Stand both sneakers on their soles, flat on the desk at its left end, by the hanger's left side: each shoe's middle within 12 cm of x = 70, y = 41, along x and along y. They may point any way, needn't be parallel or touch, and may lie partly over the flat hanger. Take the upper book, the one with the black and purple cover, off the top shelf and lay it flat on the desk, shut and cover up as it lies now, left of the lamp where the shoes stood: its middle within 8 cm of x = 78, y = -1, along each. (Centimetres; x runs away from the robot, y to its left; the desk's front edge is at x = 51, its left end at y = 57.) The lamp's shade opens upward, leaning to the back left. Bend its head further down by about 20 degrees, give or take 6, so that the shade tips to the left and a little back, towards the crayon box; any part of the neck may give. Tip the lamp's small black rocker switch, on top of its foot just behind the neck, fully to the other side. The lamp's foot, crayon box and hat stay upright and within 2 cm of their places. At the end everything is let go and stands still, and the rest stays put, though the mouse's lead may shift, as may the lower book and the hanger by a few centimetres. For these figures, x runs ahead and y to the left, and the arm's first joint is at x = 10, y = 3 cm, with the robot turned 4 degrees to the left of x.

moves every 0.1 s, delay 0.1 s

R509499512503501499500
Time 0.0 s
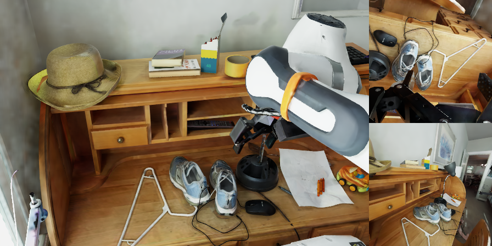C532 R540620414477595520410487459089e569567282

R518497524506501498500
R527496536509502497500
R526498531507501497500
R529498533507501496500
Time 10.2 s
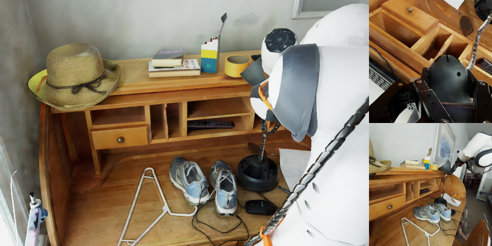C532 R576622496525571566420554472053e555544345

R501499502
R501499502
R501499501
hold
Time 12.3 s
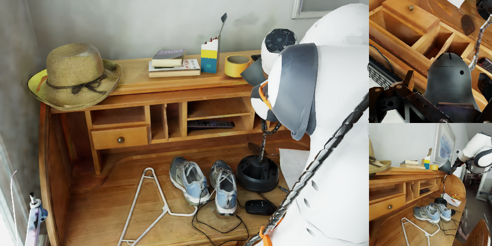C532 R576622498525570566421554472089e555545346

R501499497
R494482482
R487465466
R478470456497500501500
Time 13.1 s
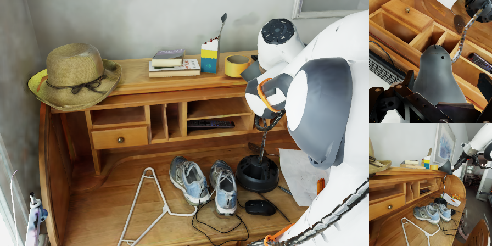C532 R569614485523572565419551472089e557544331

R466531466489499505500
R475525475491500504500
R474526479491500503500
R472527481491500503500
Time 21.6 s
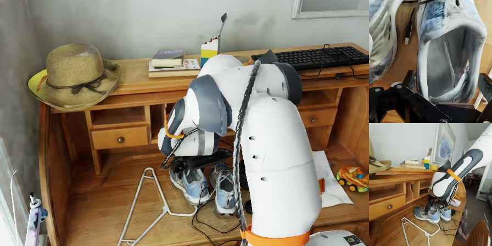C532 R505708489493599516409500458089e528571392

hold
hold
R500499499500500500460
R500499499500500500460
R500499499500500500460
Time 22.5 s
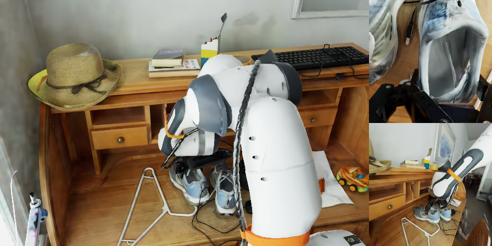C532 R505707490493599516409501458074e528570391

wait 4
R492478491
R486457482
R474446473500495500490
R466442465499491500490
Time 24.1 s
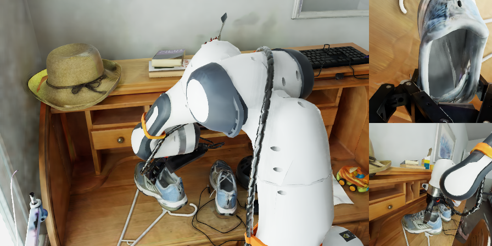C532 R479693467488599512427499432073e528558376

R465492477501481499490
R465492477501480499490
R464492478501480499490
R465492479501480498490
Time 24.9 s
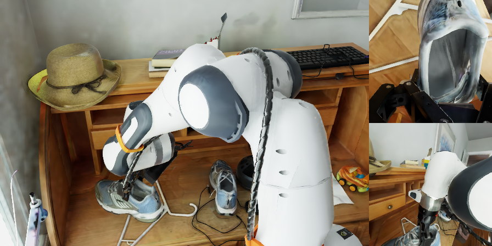C532 R456693450484598507457500409073e524558373

R463498480500478498490
R469500486500481498490
R475510493500487498490
R482519501499492498490
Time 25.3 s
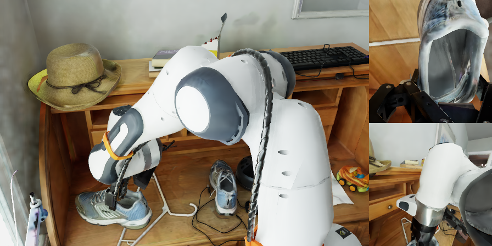C532 R446693440483598505475500403073e521558372

R485524505500495499490
R488519510500496499490
R489517513501497500490
R489514514
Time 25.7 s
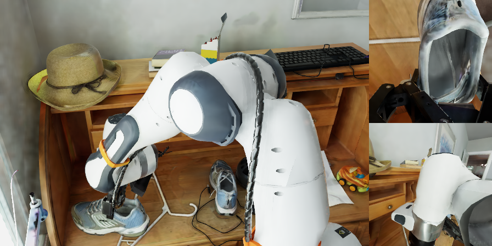C532 R445699437484599502480499402073e519560374

R489513514
R490512514
R490511514
R490510514
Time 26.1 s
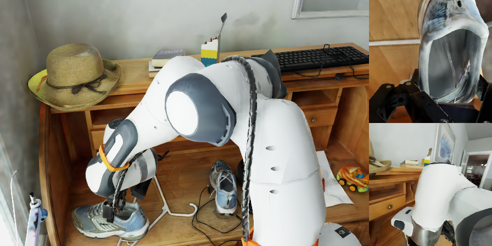C532 R444703437484599502480498402073e517562376

R491510514
R491510514
R491507513
R491505514
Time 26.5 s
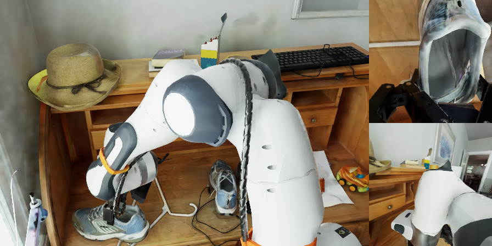C532 R444705437484599502480498402073e517564377

R491502514
R491501514
R492500513
R492500513
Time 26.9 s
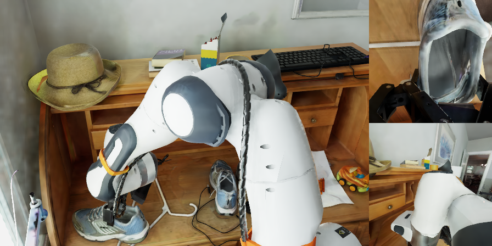C532 R444706438484599502480499402073e516564378

R493501511
R496502508
R499502505
R501501502
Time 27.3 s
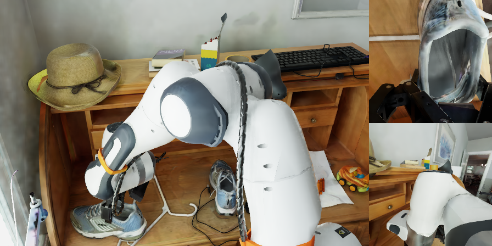C532 R442706441484599503481500402073e515566379

hold
R501499499
R501498498
R501498499
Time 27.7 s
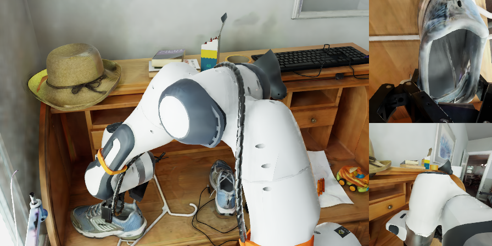C532 R441707441484599503482500402073e515566379

R502498499
R502498499
R502498499
R501498498
R501498498
R501498498500500500516
R501498498500500500516
R501498498500500500516
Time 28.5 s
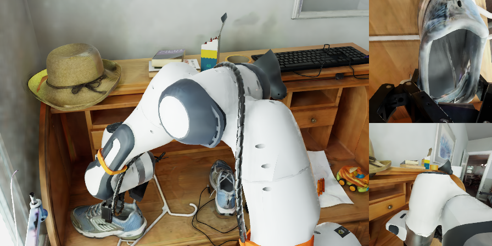C532 R441707441484599503482500402077e515566379

R502499498500500500509
R503502497
R503505496
R503505496
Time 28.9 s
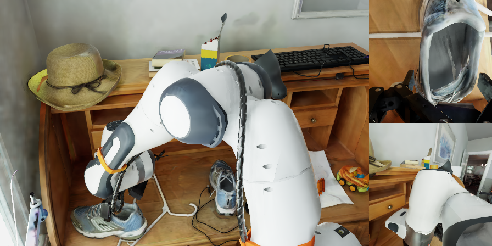C532 R441705442483599504482501402089e515566379

R502504497
R501502499
hold
hold
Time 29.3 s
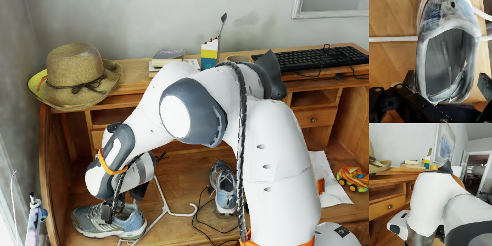C532 R442706441484599503482500402089e515565378

R503477500
R506454500
R515437500499502500500
R524428500499503500500
R537445503499510500500
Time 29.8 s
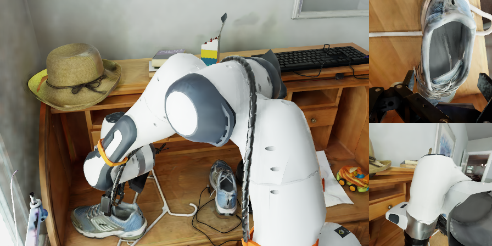C532 R443696442484599504482501402089e519561375

R545465505499517500500
R539485504499517500500
R540497506498518501500
R539501509499519501500
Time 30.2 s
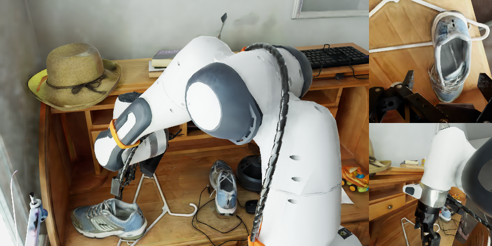C532 R454684445486599506469502405089e526554367

R536501511499519502500
R537499514501520502500
R538498515501521503500
R534497514502519503500
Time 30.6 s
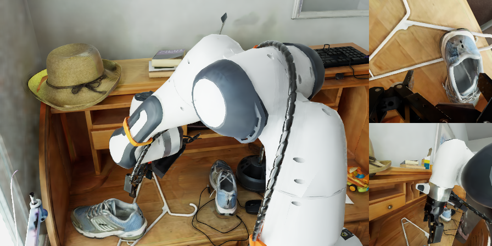C532 R466685448488599507453500412089e529553366

R537497515502520502500
R539497516502521502500
R535498515502519502500
R537498516502520502500
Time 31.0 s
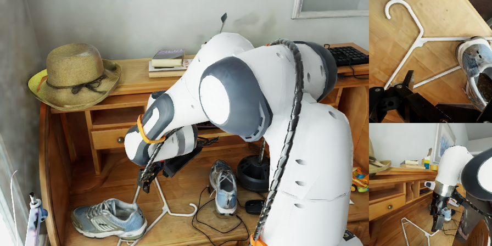C532 R478685452489599509438500422089e532551365

R539498517502521502500
R535498515502519502500
R537498516502519502500
R539498517502520501500
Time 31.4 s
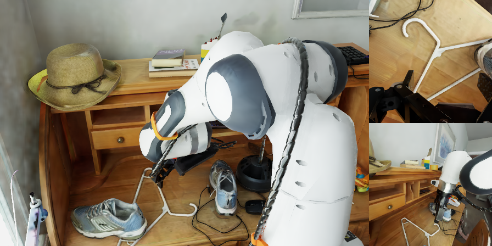C532 R490685457491599511424500435089e535551365

R535498516502519501500
R538498518503519501500
R540498519503520501500
R537499517503518501500
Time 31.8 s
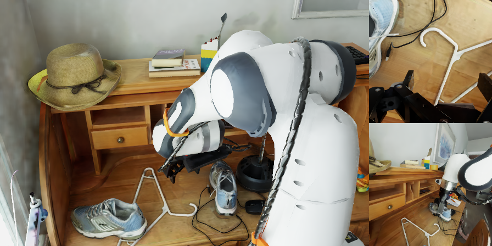C532 R501685461492599512413500450089e537551365

R539499518503519500500
R541499518503520500500
R537499517503518500500
R539499519502519500500
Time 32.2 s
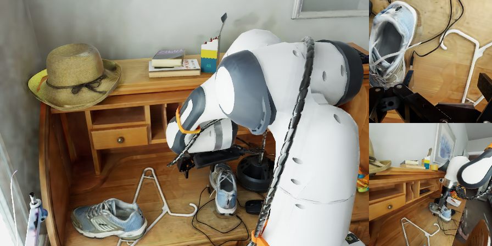C532 R513685465495599514405500468089e539551366

R538500519502519500500
R536500520502518500500
R525500517502513500500
R521501517502511500500
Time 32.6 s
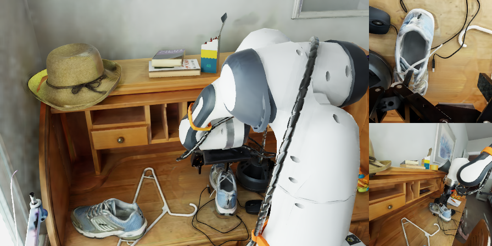C532 R524685468497599515401500485089e541551367

R518501517502510499500
R517502518502509499500
R517502518502508499500
R515503517502507499500
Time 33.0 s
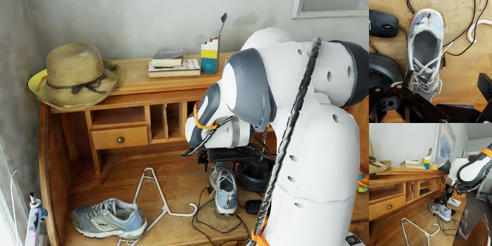C532 R529684470498599516400499493089e542551367

R514503516502507499500
R512503516502506499500
R512503516502506499500
R512503516501506499500
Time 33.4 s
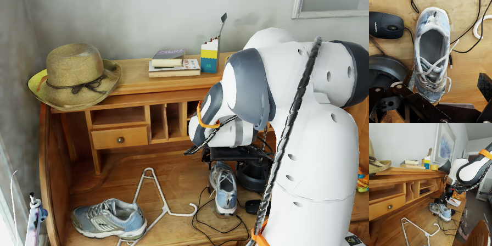C532 R533684471499599516400499499089e542551368

R510503516501504499500
R507503514501503499500
R505503513
R504503512
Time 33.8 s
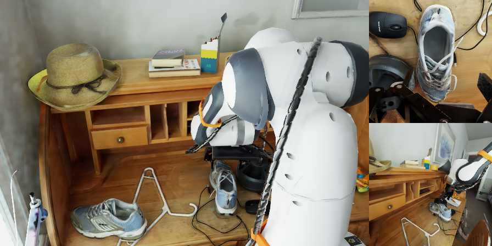C532 R535685472500599516400499502089e542551368

R504503511
R503503511
R503503510
R502502507
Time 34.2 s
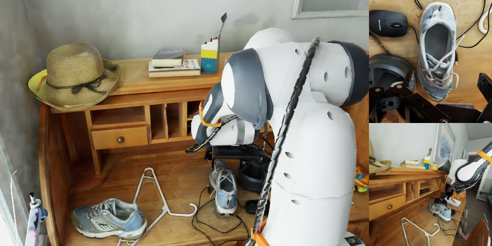C532 R535685473500599516400500503089e542552369

R501502504
hold
hold
R498499499
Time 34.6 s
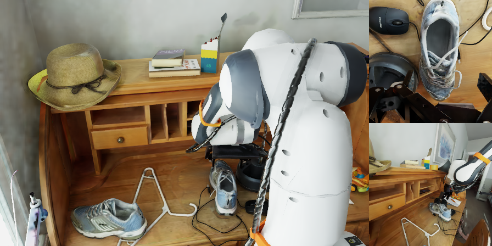C532 R536686475501599516400500504089e542552371

R498498499
R498498499
R499498499
hold
hold
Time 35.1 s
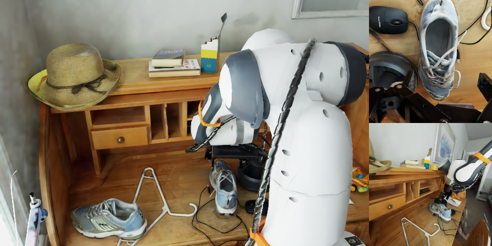C532 R535686475501599517400500503089e541553371

hold
R500499498
R500514501
R500529503
R500538504
R500544505
R500542506
R500536508
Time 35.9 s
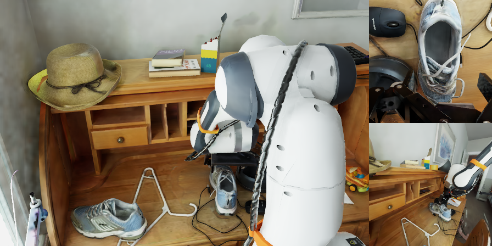C532 R535694475501599517400501504089e540555376

R500525509
R500520509
R500517509
R500516508
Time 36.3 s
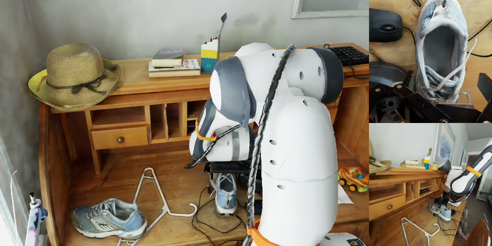C532 R536701476501599517400501504089e539559381

R500516507
R500516507
R500516507
R500516507
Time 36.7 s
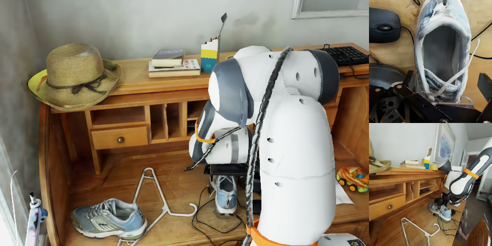C532 R535704477501599517400501504089e538561383

R500514507
R500511506
R500509505
R500507505
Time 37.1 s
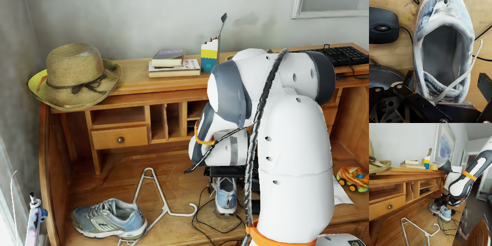C532 R535706477501599517400501504089e538562385

R500506504
R500505504
R500504503
R500502501
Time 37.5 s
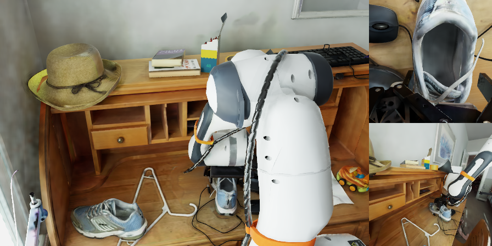C532 R535707478501599517400500504089e538563386

hold
hold
hold
hold
R500499499500499500460
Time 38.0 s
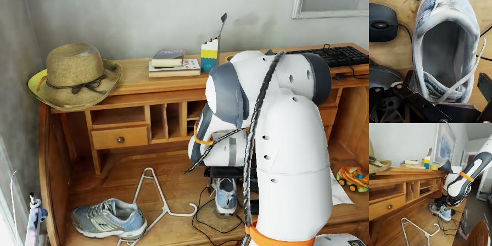C532 R536708479501599517400500503089e537564387

R500499499500499500460
R500499499500500500460
R500499499500500500460
R499500498500500500460
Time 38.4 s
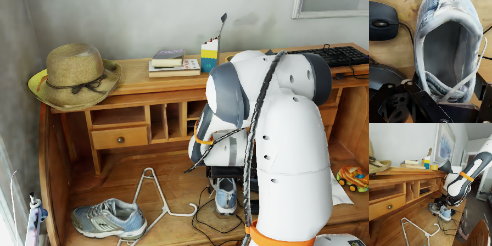C532 R536708479501599517400500503071e537563387

R499500498500500500460
R499500498500500500460
R499500498
R499500498
R499500498
R499500498
R488479494
R477457489
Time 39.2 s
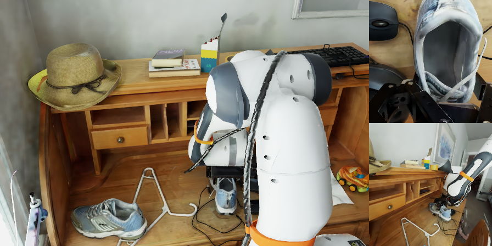C532 R535708479501599517400500503070e537563386

R466447487500496500490
R461442486499492499490
R465453486498486499490
R470466488498481498490
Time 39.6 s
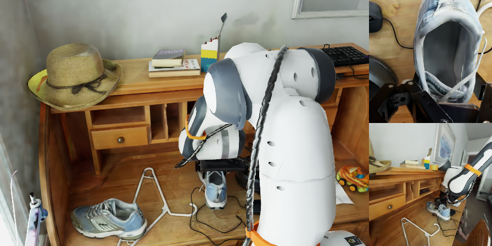C532 R524697477499598518400499496070e536559380

R473479492498477498490
R473487494498474498490
R470491497498472498490
R469491499498472498490
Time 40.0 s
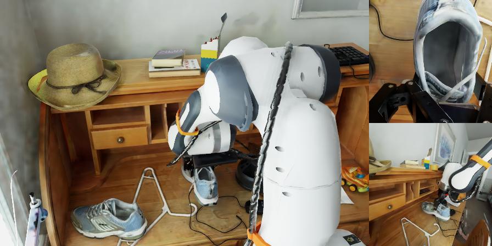C532 R513693474496599517404500473070e535556375

R468490503498472498490
R468490506498472498490
R468491507498472498490
R467493508498472498490
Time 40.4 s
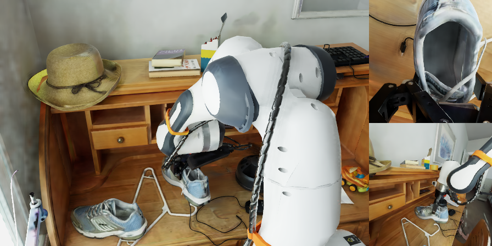C532 R501691471492599514416501446070e534556375

R467494509498472498490
R467495510498472498490
R467495510498472498490
R468496511498472498490
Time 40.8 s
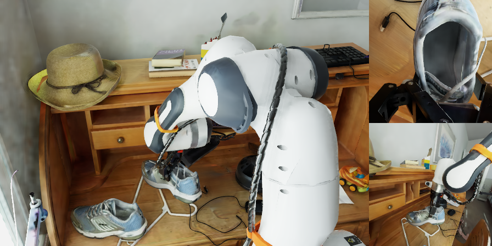C532 R489691470490599510435501424070e532557377

R469496511498472498490
R470496512499471498490
R472497512499471497490
R473497512499471497490
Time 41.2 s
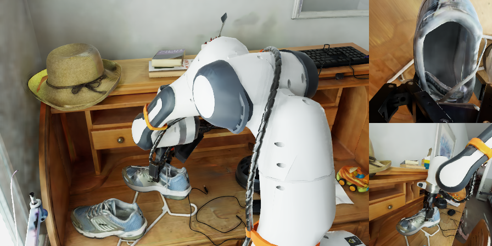C532 R478690470488599506459501409070e530560379

R468498513499478497490
R463499514499484498490
R466500514499489498490
R463502514499493498490
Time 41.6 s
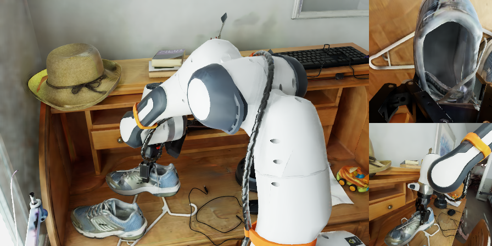C532 R467691470487599503480500402070e527563383

R461504515499496497490
R457505515499498497490
R465504515
R471511515500501497490
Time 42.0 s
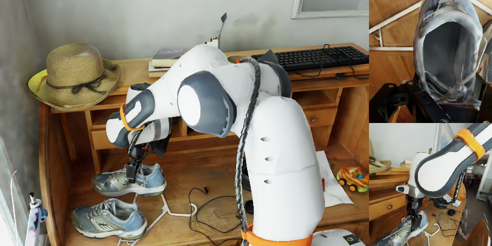C532 R455692471486599502486500401070e523568386

R478516515500501497490
R482518515500502497490
R486515515500502497490
R492514514501502497490
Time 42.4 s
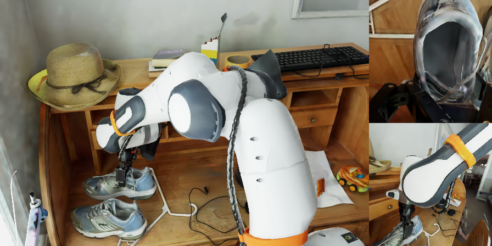C532 R447697471486599501486499401070e519573389

R497512514501502497490
R500510513502502497490
R501508513502502497490
R501507513502502497490
